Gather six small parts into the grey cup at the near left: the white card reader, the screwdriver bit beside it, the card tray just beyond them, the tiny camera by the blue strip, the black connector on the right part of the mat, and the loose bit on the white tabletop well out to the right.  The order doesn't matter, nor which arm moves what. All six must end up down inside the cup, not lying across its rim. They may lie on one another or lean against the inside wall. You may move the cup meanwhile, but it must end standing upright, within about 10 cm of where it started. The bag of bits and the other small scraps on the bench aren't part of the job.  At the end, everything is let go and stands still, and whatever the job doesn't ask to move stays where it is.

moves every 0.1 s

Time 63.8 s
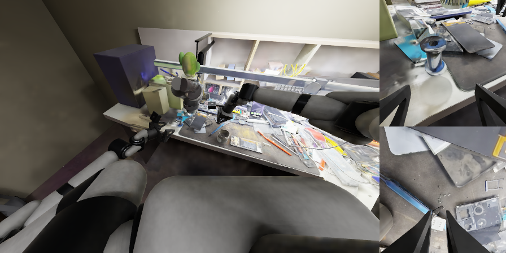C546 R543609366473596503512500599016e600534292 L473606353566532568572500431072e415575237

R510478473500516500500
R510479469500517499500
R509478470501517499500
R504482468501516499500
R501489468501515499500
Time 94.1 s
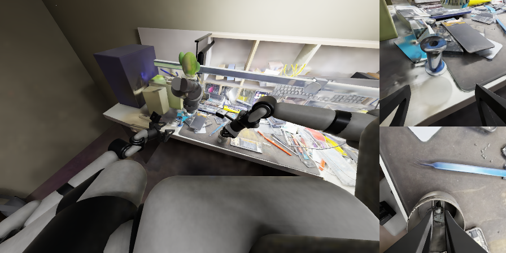C546 R546609343471592525565499576014e613534276 L473606353566532568572500431073e415575237

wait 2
R501486500
R501474499501500501500
R514465496501502502500
R529464494501504501500
R540480493500506499500
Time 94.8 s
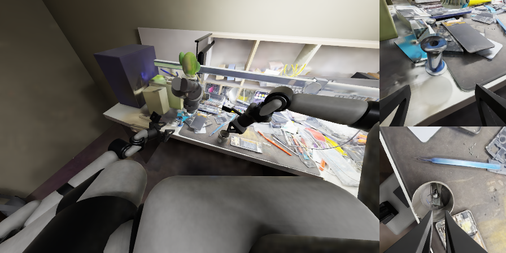C546 R550599341469591527566500575014e615526271 L473606353566532568572500431073e415575237

R539493492499506499500
R538501491499506499500
R539502491499506498500
R539503490498506498500
R538503490498506498500
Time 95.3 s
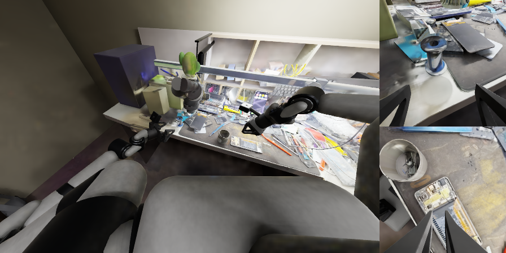C546 R569597338474592529573499568014e617515259 L473606353566532568572500431073e415575237

R539504489498506498500
R540504490498506499500
R541504490498506499500
R540505490498506498509
R539505490498506498509
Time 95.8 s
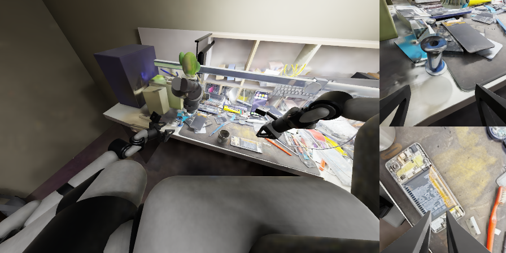C546 R587599334478593529579499561019e616508251 L473606353566532568572500431073e415575237

R538505490498506499506
R539505490498506499500
R540505490498506499500
R539505491498506499500
R538506491498506499500
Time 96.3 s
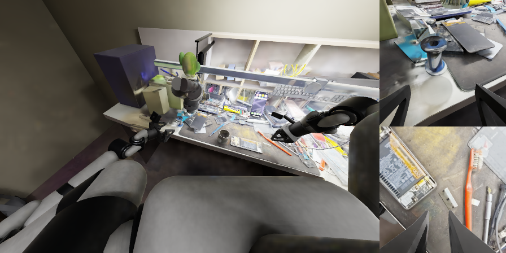C546 R606602332482594530585500553022e615505247 L473606353566532568572500431073e415575237

R538506491498506499500
R537506490498506499500
R538506491498506499500
R537507491497506499500
R536506492498505499500
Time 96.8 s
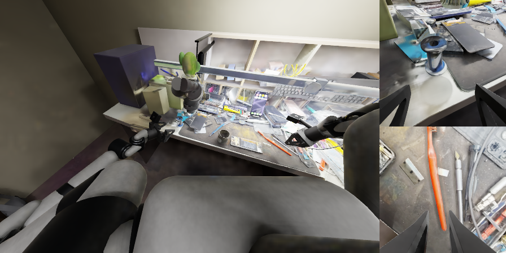C546 R624606328486595528590500544022e615505247 L473606353566532568572500431073e415575237

R521503495499503499500
R517504498499503499500
R518506499
R521507499499503500500
R513506500
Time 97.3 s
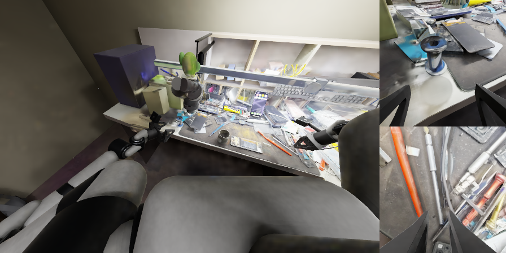C546 R635609326489596527592500539022e616507249 L473606353566532568572500431073e415575237

R504502502
R502503503500501500500
R501505504
R500507503
R501507502
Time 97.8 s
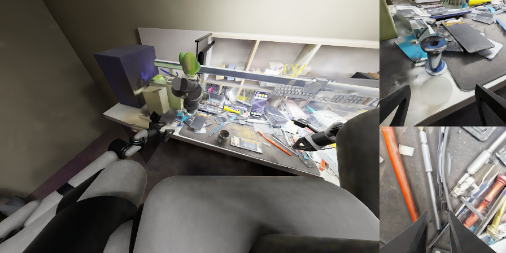C546 R635612326488596526592501539022e617509250 L473606353566532568572500431073e415575237

R502506503
R502505504
R502503504
R502501504
R502499503
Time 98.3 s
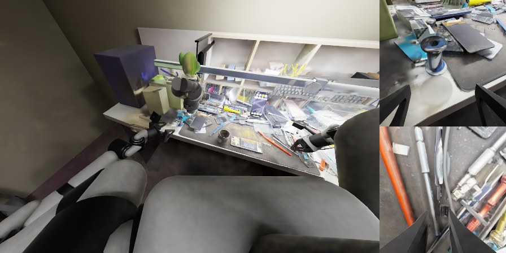C546 R636615327488596526592501538022e617511252 L473606353566532568572500431073e415575237

R501498503
R502497502
R502497502
R502497502
R502497502
R501498501
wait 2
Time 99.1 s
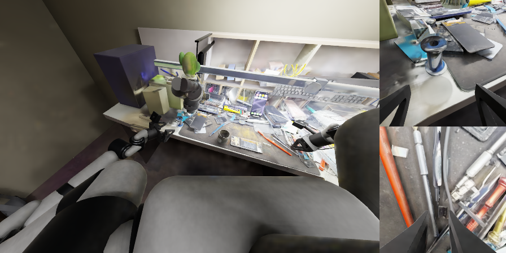C546 R636614328488596527592500539022e617511252 L473606353566532568572500431073e415575237

R500499499499496499500
R499499499498491498500
R496499499496486499500
R495500498495483499500
R494501497495481498500
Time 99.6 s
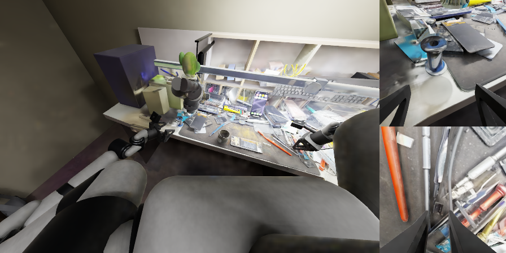C546 R637614327489597521584498554022e618511252 L473606353566532568572500431073e415575237

R493502497494481498500
R494501497494482497500
R495500499496482497500
R494502498496481498500
R496502496495481497500
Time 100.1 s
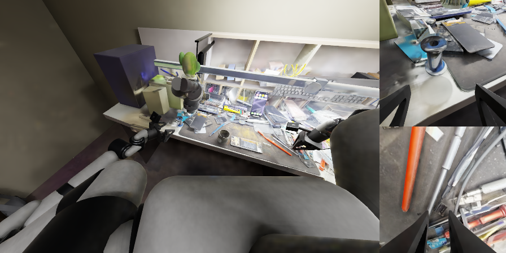C546 R636614327491599508559498581022e618512253 L473606353566532568572500431073e415575237

R497501497496481496500
R496501498497481496500
R497501497497482496500
R497501497496482496500
R498501497497481496500
